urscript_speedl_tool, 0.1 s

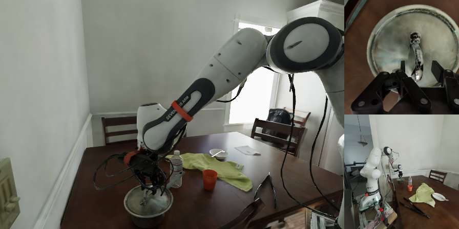R -81 433 591, 0 100 1, -88 -1 47, 47. Camera 556, 1 21 98, 100 -3 0

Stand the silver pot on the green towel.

speedl(in_tool([0.000, 0.000, 0.000, 0.00, 0.00, 0.00]), a=5)
rq_move(112)
